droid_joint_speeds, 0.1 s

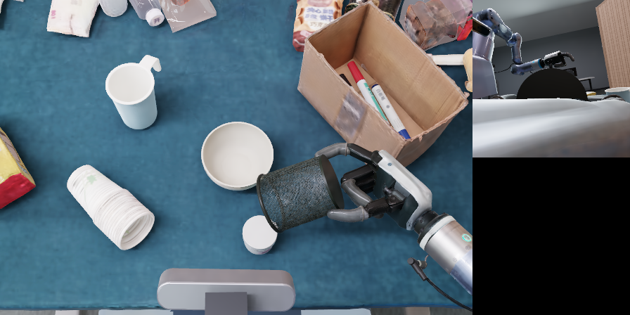R joints 18 -85 -3 -86 -100 66 72, 279 -130 158, -8 95 30, 98 13 -18, 82, tips -18 80 132, -30 151 144, -34 76 91, -46 75 79, -60 76 58. L joints -4 -63 1 -98 100 92 -8, 291 327 228, 34 -69 -64, 87 -3 50, 103, tips 7 69 136, 16 163 136, 25 79 87, 42 76 78, 55 79 64. Camera -7 -5 859, 42 1 -91, 4 -100 1

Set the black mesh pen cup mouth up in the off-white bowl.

[0.16, -0.15, -0.01, 0.16, 0.00, -0.01, 0.51, 0.64, 0.000, 0.000, 0.000, 0.000, 0.000, 0.000, 0.000, 0.000, 0.000, 0.000, 0.000, 0.000, 0.000, 0.000, 0.000, -0.10, -0.32, -0.03, 0.06, 0.14, 0.07, -0.10, 0.00, 0.000, 0.000, 0.000, 0.000, 0.000, 0.000, 0.000, 0.000, 0.000, 0.000, 0.000, 0.000, 0.000, 0.000, 0.000]
